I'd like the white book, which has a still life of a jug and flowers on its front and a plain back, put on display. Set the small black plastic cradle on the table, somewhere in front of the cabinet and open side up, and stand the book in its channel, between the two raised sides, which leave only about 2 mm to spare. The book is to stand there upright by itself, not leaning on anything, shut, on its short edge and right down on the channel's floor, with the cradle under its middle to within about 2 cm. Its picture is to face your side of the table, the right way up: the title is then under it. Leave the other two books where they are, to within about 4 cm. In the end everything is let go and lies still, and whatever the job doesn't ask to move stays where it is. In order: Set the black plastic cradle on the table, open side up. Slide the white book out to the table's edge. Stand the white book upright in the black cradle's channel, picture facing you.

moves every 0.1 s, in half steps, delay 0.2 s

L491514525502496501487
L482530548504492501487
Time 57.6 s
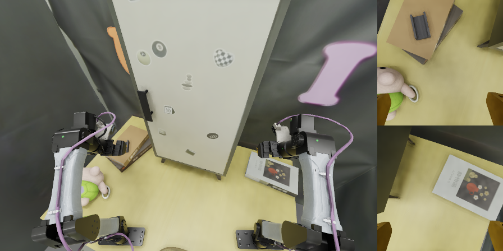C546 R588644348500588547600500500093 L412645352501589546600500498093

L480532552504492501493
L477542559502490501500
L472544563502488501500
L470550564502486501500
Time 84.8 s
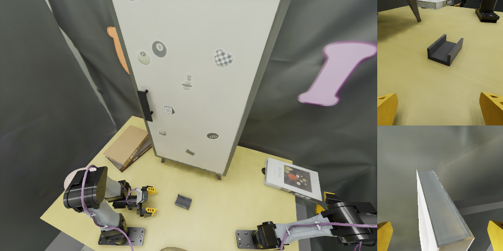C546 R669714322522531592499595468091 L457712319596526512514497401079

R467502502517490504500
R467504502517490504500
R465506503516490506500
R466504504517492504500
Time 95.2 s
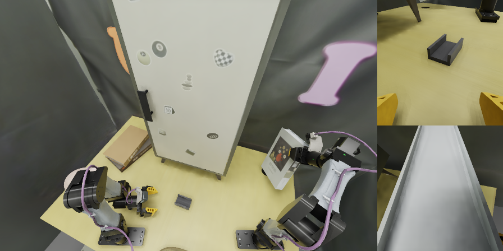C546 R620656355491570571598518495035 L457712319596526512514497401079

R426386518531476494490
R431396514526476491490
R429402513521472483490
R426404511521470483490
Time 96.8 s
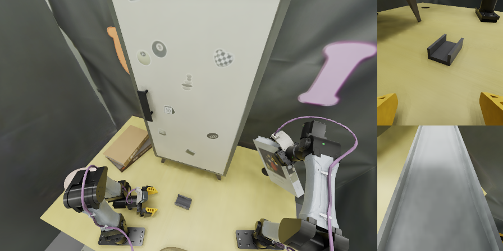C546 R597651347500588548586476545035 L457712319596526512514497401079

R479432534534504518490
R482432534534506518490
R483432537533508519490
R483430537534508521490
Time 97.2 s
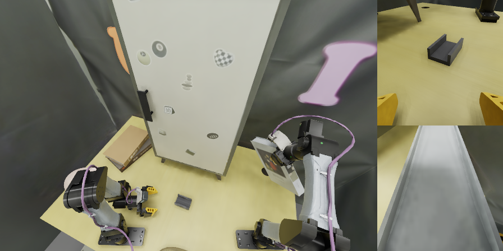C546 R595650347500588547583474549035 L457712319596526512514497401079

R481436536533508519490
R479450532527506521490
R479466527523504520490
R482476524517502518490
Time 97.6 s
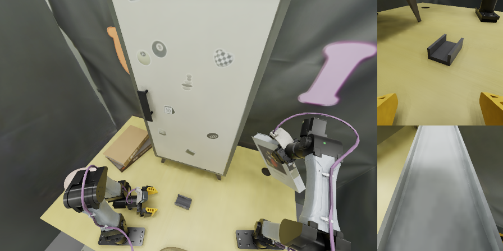C546 R595645349501585552584471546035 L457712319596526512514497401079

R484482521514500514490
R490486515511498509490
R493490510507498504490
R497494505
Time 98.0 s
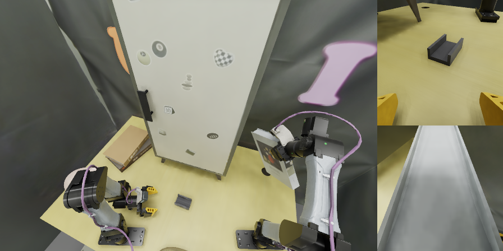C546 R593643351496582557587475543035 L457712319596526512514497401079

R499496502
hold
hold
hold
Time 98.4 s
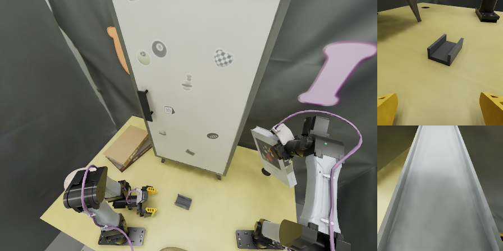C546 R593642352495581559587475542035 L457712319596526512514497401079

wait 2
R500510486497490491490
R497520472492482480490
R489534447486472471490
R484550422479468467490
R483570407470466466490
R479582397464466467490
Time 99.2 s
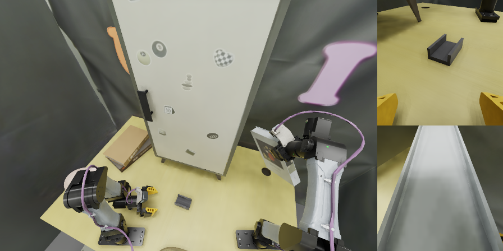C546 R592640349496579561581467548035 L457712319596526512514497401079

R487576419464474474490
R489576418463474473490
R491576417463472473490
R496572430466476475490
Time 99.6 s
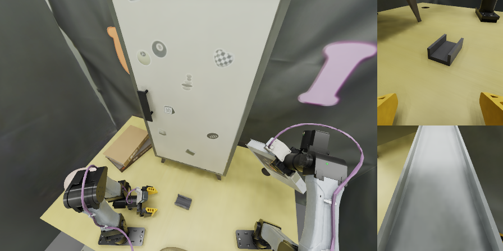C546 R588644337499582557569459560035 L457712319596526512514497401079

R494574422463474473490
R495578417462470470490
R497584418460466466490
R501586419458464462490
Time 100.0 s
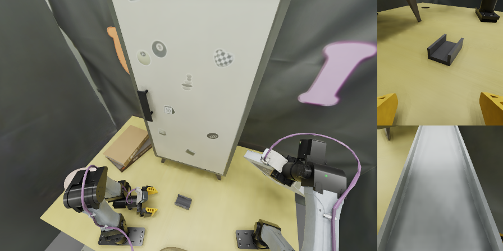C546 R585648329500584554556455570035 L457712319596526512514497401079

R506582430459464461490
R513580441460464459490
R515574452464464457490
R515570460464464457490
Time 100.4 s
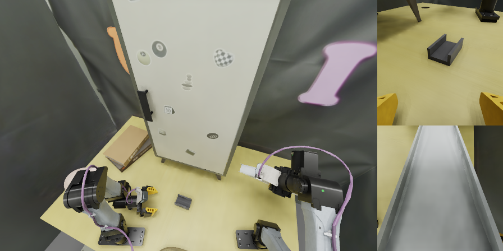C546 R581654321501587550536453581035 L457712319596526512514497401079

R504564469469466460490
R499558476471468464490
R481548478476472474490
R469538482481480485490
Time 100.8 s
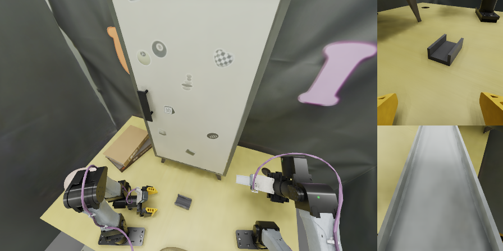C546 R577658318501588547511453588035 L457712319596526512514497401079

R460526478481490497490
R453518476481500507490
R479518481483508501490
R476508479482512505490
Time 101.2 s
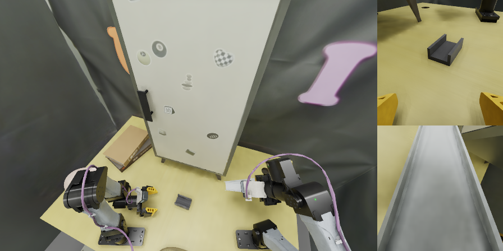C546 R566659316488588545495454589035 L457712319596526512514497401079

R468500479482512509490
R456492476481510514490
R447490474479510520490
R445490475478512522490
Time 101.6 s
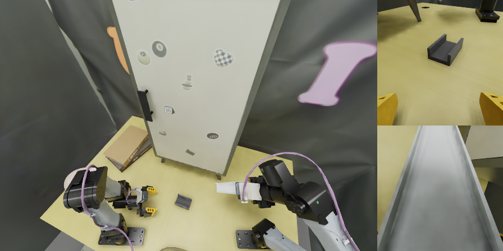C546 R556656312475587543500456590035 L457712319596526512514497401079

R441490480480512523490
R434486487483512525490
R426482499488512528490
R443488513494514520490
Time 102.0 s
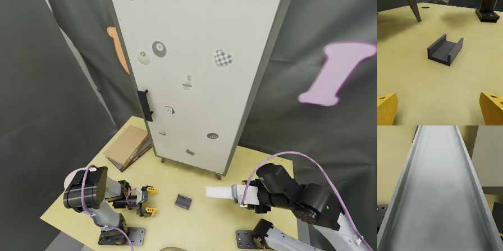C546 R546651306458583536505462593035 L457712319596526512514497401079

R434482523502514523490
R422478527507512529490
R432486529508510520490
R422486537512512525490
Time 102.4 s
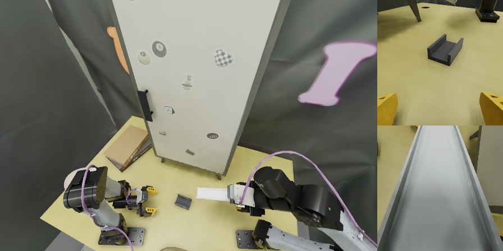C546 R538647302445577531510469594035 L457712319596526512514497401079

R415492544514516526490
R401498544517516528490
R394492544520518535490
R389486548519522539490
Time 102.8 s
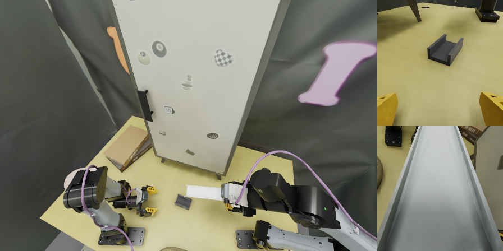C546 R528643301434568531513469594035 L457712319596526512514497401079

R385480551522526543490
R382484547519528544490
R387486540517528543490
R413484541514526536490
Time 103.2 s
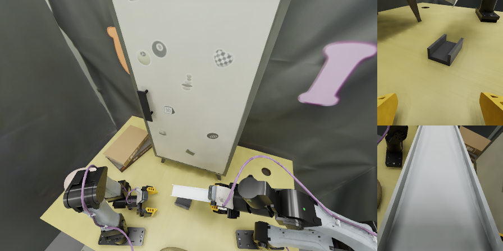C546 R515644301425557533517468593035 L457712319596526512514497401079

R428486536513526531490
R439488534513526528490
R441494531514526526490
R450496529512522522490
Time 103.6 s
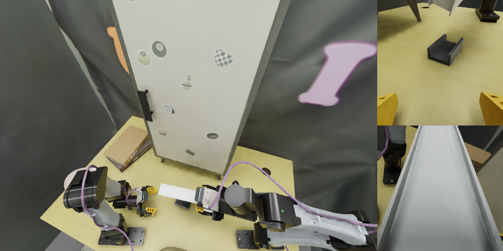C546 R504646301420549535522470593035 L457712319596526512514497401079

R460500528509522518490
R468498529511522517490
R471498529512520515490
R471500526511520512490
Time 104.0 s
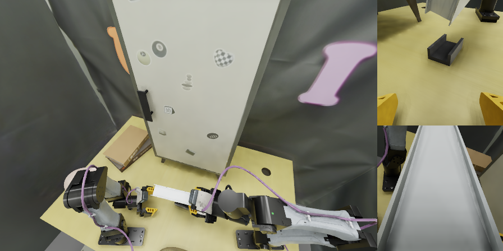C546 R499648300419546536524471593035 L457712319596526512514497401079

R472502524511518512490
R472504524511518509490
R476502525509518511490
R478498529511520512490
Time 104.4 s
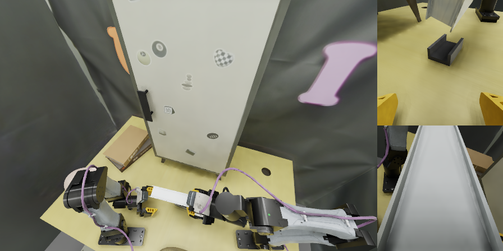C546 R497650299419546536524471593035 L457712319596526512514497401079

R481494528511520512490
R482492531511520512490
R482492531511520512490
R482492531511520512490
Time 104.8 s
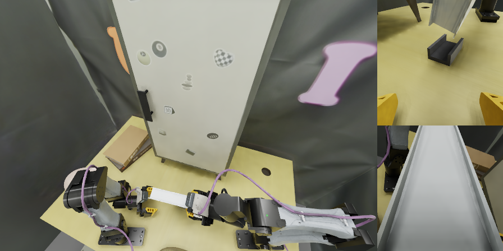C546 R496651299419547535523471593035 L457712319596526512514497401079

R486490529511518512490
R491482525511516512490
R494472523508514513490
R494468520508512513490
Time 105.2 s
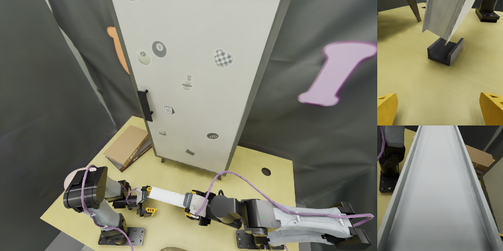C546 R495654300420547538526469592035 L457712319596526512514497401079

R493470514506508513490
R492474509504504512490
R491476503502502511490
R490478501501500510490
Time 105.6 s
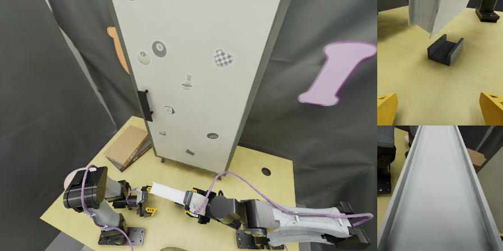C546 R495653302422544544531467589035 L457712319596526512514497401079

R490480501501498510490
R491480499501498510490
R491480499501498510490
R491480499501498510490
R488478497499498519490
R483478496501498527490
R486492493501498532490
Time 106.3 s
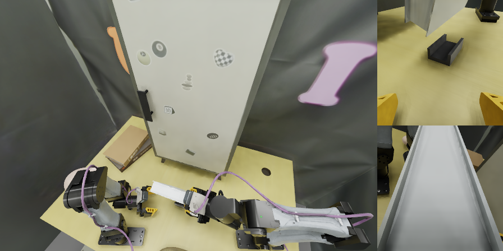C546 R495653303422544545532466589035 L457712319596526512514497401079

R491506489501496532490
R498512489499496526490
R501504491501498524490
R498484492501498524490
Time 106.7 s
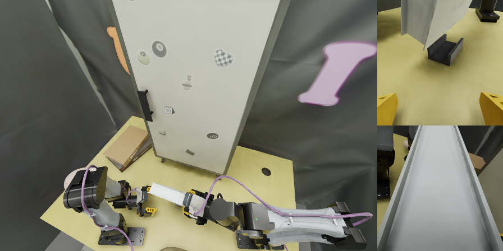C546 R494658302420540544533468589035 L457712319596526512514497401079

R497474493501498524490
R498470496501498524490
R499474497499500523490
R499476497498500521490
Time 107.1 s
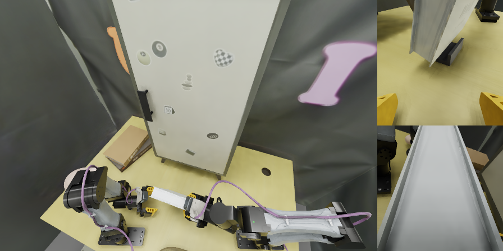C546 R494663302419539544532468589035 L457712319596526512514497401079

R502480497499500516490
R502484497500500514490
R502488497500500514490
R502490497500500514490
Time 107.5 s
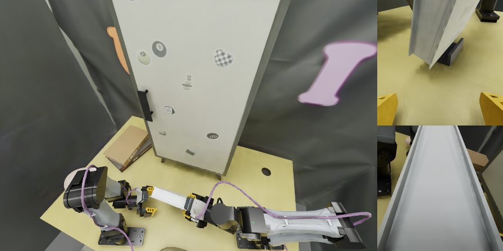C546 R494664302418538544533469589035 L457712319596526512514497401079

R502484497500500514490
R499476497499500516490
R499470497501500517490
R499470497501500517490
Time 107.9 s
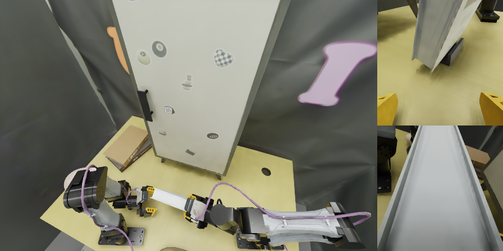C546 R494667301419539544533468589035 L457712319596526512514497401079

R499472497501500517490
R499472497501500517490
R498472499500500514490
R497472501500500514490
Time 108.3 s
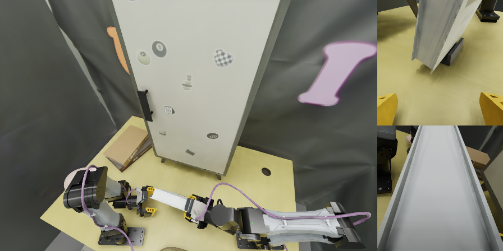C546 R494666301418538543533469589035 L457712319596526512514497401079

R494474501501500513490
R494478501501500513490
R492482502501500510490
R492482502501500510490
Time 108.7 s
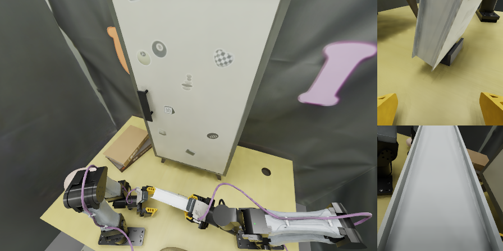C546 R495665301418537543533470589035 L457712319596526512514497401079

R492480502501500510490
R492480502501500510490
R490484501502504508490
R490486501502508508490
R487488494502506508490
R486492488500504507490
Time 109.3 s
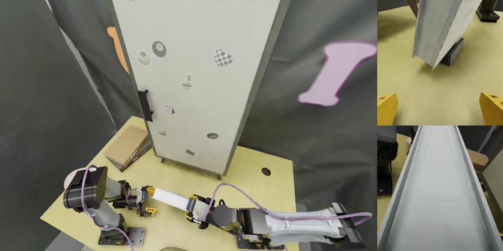C546 R495665301418536544534469589035 L457712319596526512514497401079

R483492489498500506490
R482494491496500507490
R483492496493500507490
R483490496489498509490
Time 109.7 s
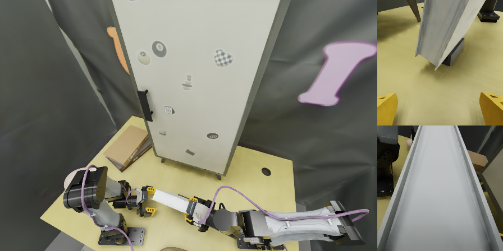C546 R495665299418536544535470589035 L457712319596526512514497401079

R484488499486496510490
R483486501482494512490
R484484502479492513490
R486484500478490514490
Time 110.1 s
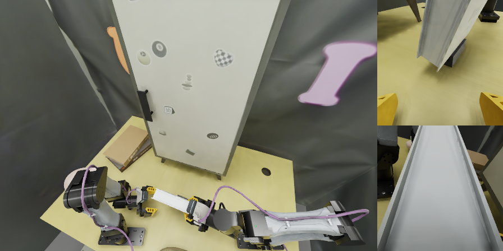C546 R495665300418535544536473589035 L457712319596526512514497401079

R487484498477486513490
R488484497476484515490
R489486498474484517490
R491486499476482515490
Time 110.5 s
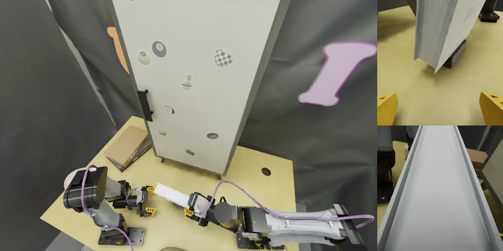C546 R495664303417535543539480590035 L457712319596526512514497401079

R493490500476484515490
R494492501478484514490
R493492493482484512490
R492494490485484512490
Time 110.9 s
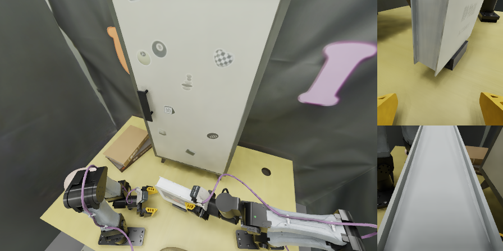C546 R496664307415535540539490591035 L457712319596526512514497401079

R492496490486486510490
R494496494489488509490
R495498497489490509490
R495500497490490508490
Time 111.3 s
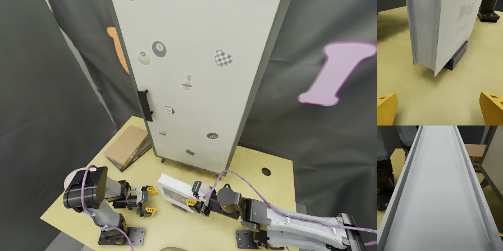C546 R497664310415535539540496592035 L457712319596526512514497401079

R495500497493490507490
R493500493494490506490
R492500490494490506490
R492500487496490507490
